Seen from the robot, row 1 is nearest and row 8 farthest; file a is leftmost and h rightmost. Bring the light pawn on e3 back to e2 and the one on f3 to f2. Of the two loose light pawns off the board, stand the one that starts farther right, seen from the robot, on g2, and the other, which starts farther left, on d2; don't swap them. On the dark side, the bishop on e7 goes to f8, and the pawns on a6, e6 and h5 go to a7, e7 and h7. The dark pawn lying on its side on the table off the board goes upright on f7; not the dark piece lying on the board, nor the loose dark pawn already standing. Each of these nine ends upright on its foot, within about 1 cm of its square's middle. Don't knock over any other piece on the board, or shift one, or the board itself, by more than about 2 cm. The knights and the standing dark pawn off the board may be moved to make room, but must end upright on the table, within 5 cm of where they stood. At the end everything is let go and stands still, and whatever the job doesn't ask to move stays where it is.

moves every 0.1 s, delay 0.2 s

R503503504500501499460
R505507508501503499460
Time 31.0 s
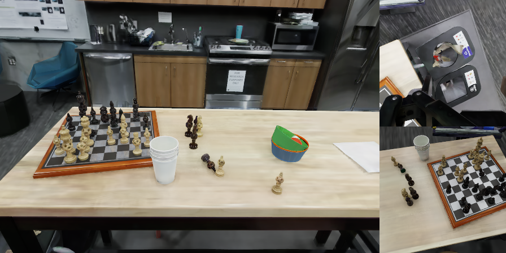C530 R351541380472596492410477537088e389483266

R512515518502506497460
R518522527503510496461
R523527534503513494471
R525530537503514493480
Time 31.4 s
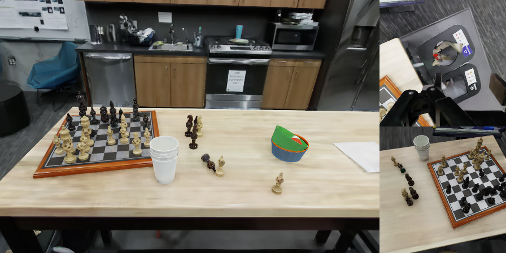C530 R352543382472596494411477539060e389483268

R525530536503514492490
R524530536503514492500
R525529536503514492500
R525529536502515492500
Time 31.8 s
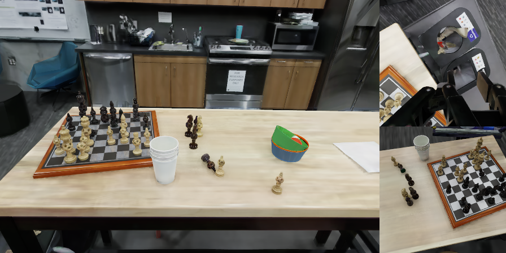C530 R358551392476597500415479548036e388481273

R525529536502515491500
R525529537502515491500
R524529537502515492500
R524529537502515492500
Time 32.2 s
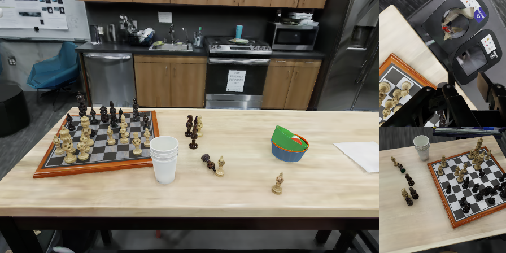C530 R365560402483598505421484559036e386480280

R525528537501515492500
R525527538501514492500
R524526540501514492500
R523525542501515492500
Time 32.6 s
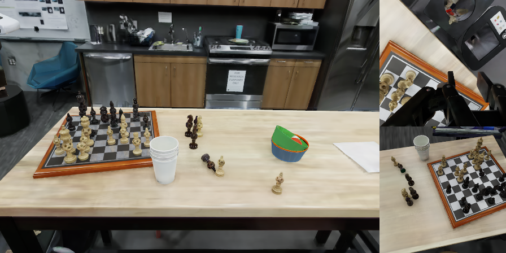C530 R371568410490599508428487568036e386479287

R522525543501515493500
R522525543501515493500
R522526544500515493500
R522526544500515494500
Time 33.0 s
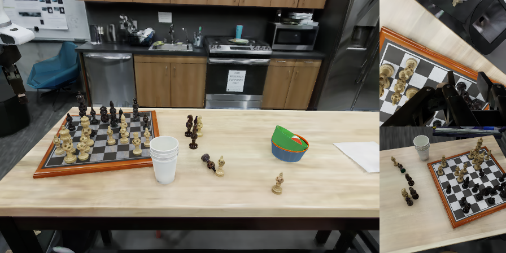C530 R378576420499600509437492577036e388479298

R520524543500514494500
R518522540500513495500
R515518536500511496500
R513514531501509496500
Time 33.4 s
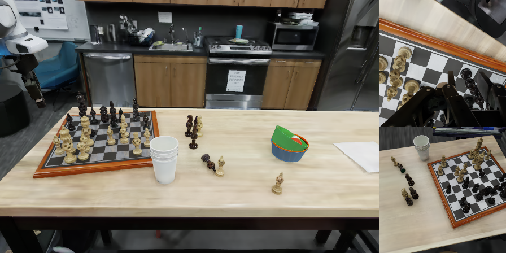C530 R385586430508599508449497586036e392481313

R511510527501508497500
R508506520501506497500
R507504517501505498500
R507503515501505498500
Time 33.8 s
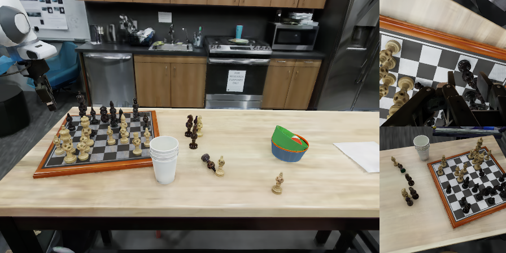C530 R389591437512599507456499590036e395483322

R508503514500505498500
R508503513500505497500
R509503513500504497500
R509504512500504497500
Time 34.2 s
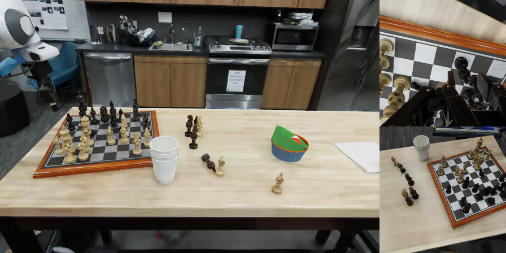C530 R389592440513599507458499591036e396485325

R508502510499504498500
R507500508499503498500
R506498506499502498500
R506497504499502498500
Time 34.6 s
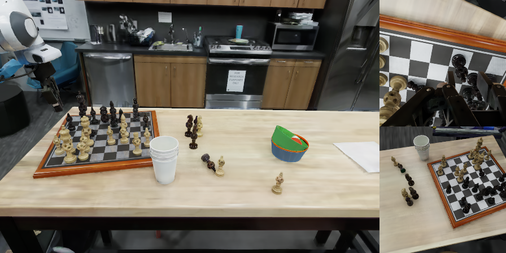C530 R390594442514599507461499592036e397486328

R506497502499502498500
R506497502499502498500
R505498501
R503499501
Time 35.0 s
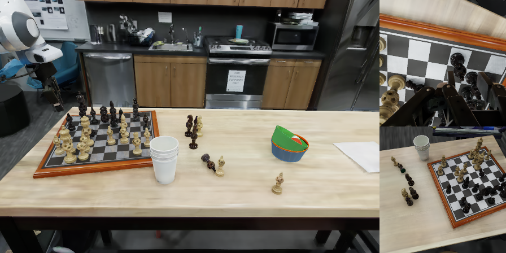C530 R391594443514599507461499592036e398486329

hold
hold
hold
hold
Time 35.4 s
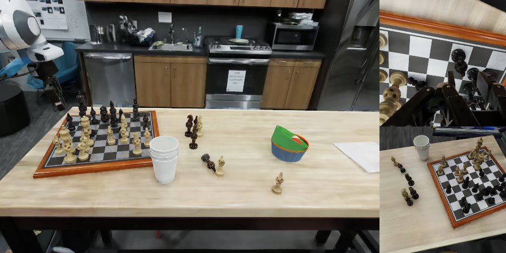C530 R392594444515599506463500593036e398486329

hold
hold
hold
hold
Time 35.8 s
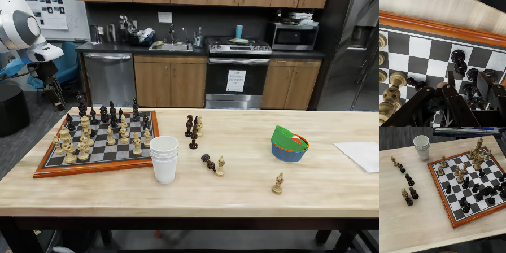C530 R392594444515599506463500593036e398487330

R502506501
R504513503
R506524505
R507533506
R505535508
R504533508
R501526507
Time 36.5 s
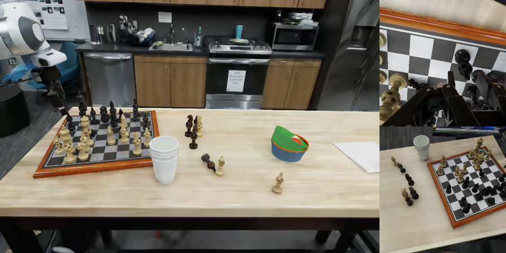C530 R394599444517599504463503593036e399488332

R500519506503500501500
R499511505503500501500
R498505504503499501500
R498502503503499501500
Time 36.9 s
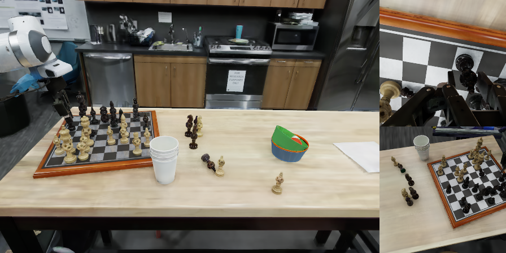C530 R396607445516599503463503593036e400491336

R498501503503499501500
R498500503503499501464
R498500503503499501464
R499501502503499501468
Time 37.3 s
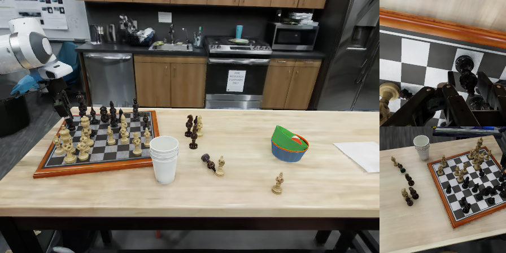C530 R396608445516599504463503593034e401491337

R499501499502500500478
R500496498501500500479
R500491498500500500479
R497489507
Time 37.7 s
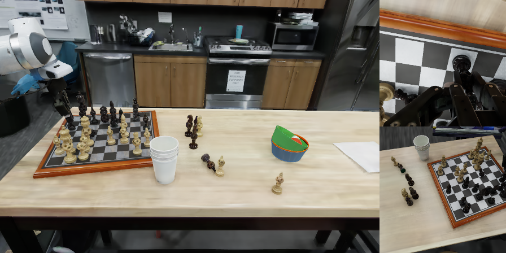C530 R395608447516599506463500593021e401491337

R495487515
R493486520
R494490516
R496498514
R497503513497501500490
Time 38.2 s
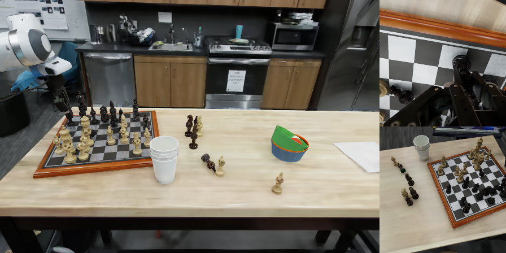C530 R394605450515598509462498592021e400491337

R498505513497501499490
R498505512497501499490
R498504511497501499490
R499505508497501499490
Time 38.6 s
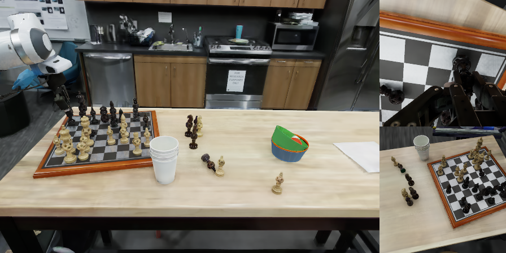C530 R392605453515598509462497592021e400493340

R500506506497502499490
R501505503497502499490
R501503502497502499490
hold
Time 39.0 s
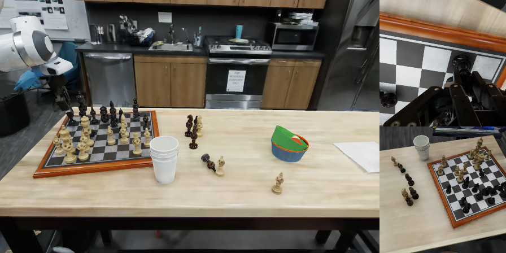C530 R392607455515598509462498592021e401495342

hold
hold
R501500501497501500514
R501499501498501500514
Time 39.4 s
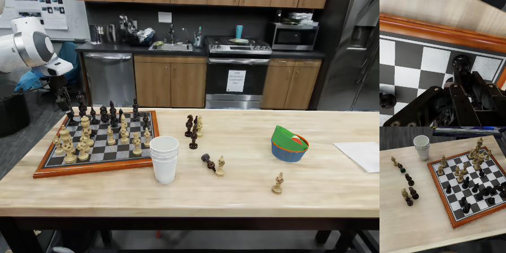C530 R392608456515598509462498592021e401495343

R500493501499500500514
R499487500499500500507
R499472500500500500495
R498458499500500501495
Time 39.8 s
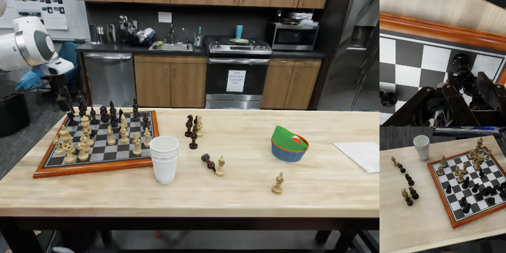C530 R392608456516599506463500593036e401496344

R498440497
R496425493
R502422493499500504500
R508425493498501506500
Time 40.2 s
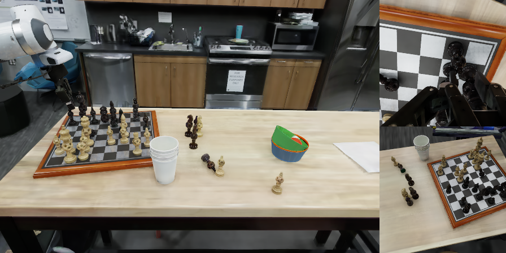C530 R393597458518598506465500594030e400495342

R521449496497501508500
R534472500497502509500
R542491503497502509500
R544505505498502509500
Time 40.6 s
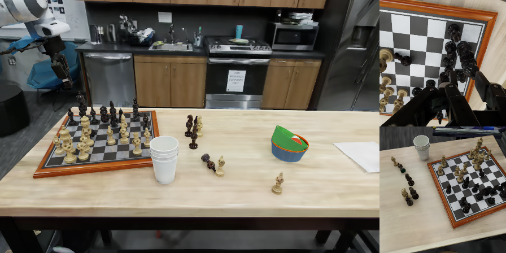C530 R397577458516599505469500595030e399491337

R541513508498502509500
R538517510498501509500
R526513509499500508500
R524513509499500509500
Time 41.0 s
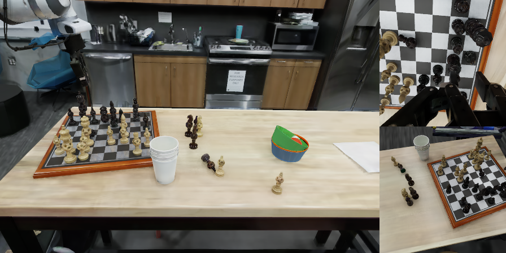C530 R412577459512599502474501597030e403493339

R522512508500500509500
R522511508500500508500
R520511507500500508500
R516509506500500507500
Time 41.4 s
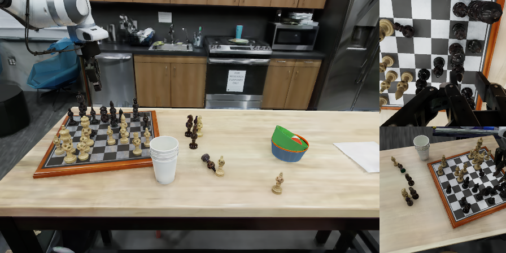C530 R421582461508600500477502597030e407496343

R509505505501499506500
R505505504501499506500
R503504503501498506500
R502505503501498506500
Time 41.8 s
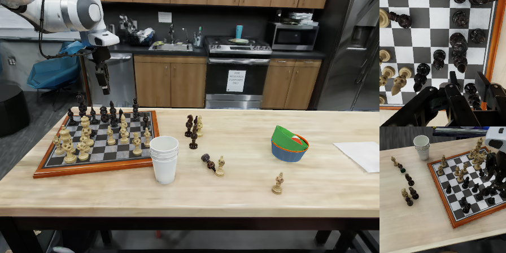C530 R427586463506600499480502598030e410499345

R503505503501498506500
R503506503501499506500
R503506503501499506500
R502504503502498506500
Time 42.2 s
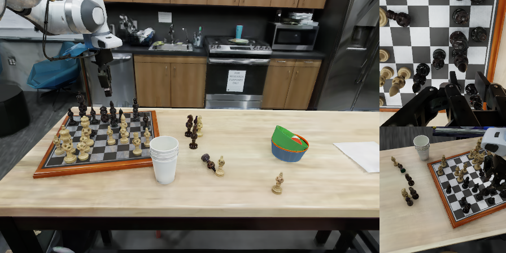C530 R429588463505600498481502598030e411500347

R501502503502498505500
R500499503502498505500
R499498503502498504500
R498497503502497504500
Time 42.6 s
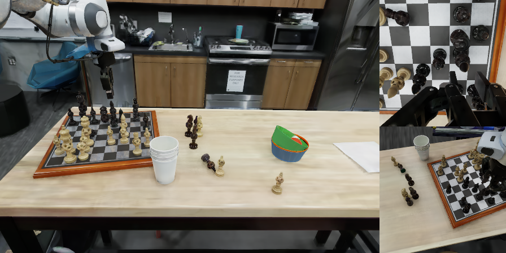C530 R430590463503600498482503598030e412501347

R498498502502497504500
R499498502502498504500
R500499501502499503500
hold
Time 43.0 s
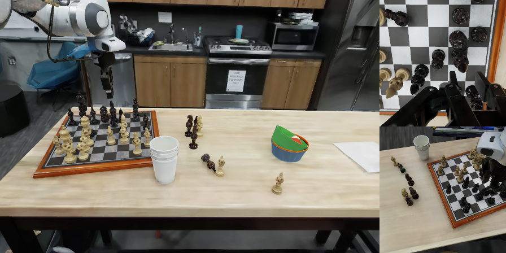C530 R430590463501600498480502598030e412501348

hold
R498500500
R497500500
R497500499
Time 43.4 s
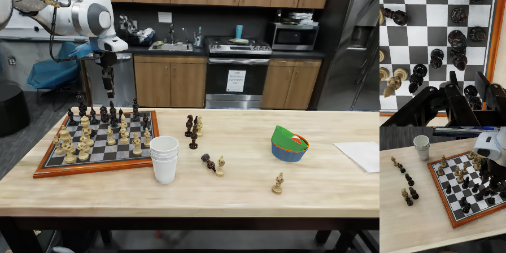C530 R430589464499600500479500598030e413501347

R498500498
R499501498
R500501497
R500501497
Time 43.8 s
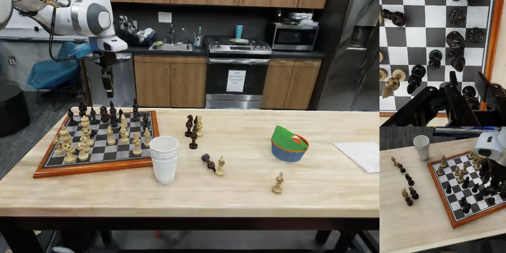C530 R430589464499600500479500598030e413501347

R500500497
R501499498
R501498498
R501498498
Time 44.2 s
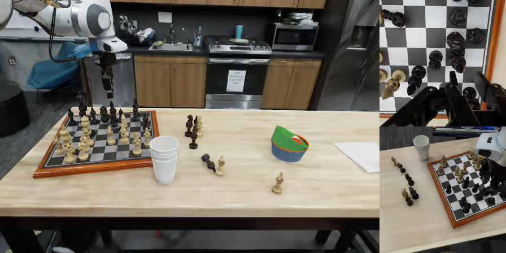C530 R429590464499600500479500598030e413501347

R500498498
R500499499
R499499499
hold
